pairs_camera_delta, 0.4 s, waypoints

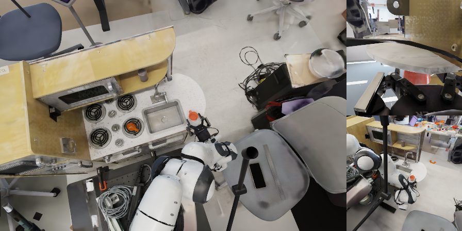R 119 7 1096, -46 -85 26, -89 44 -14, 78. Camera 1070, 0 -29 -96

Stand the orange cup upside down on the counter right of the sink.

position x=+0 y=+0 z=+0 rotation rx=+0.0 ry=+0.0 rz=+0.0 grip=-36
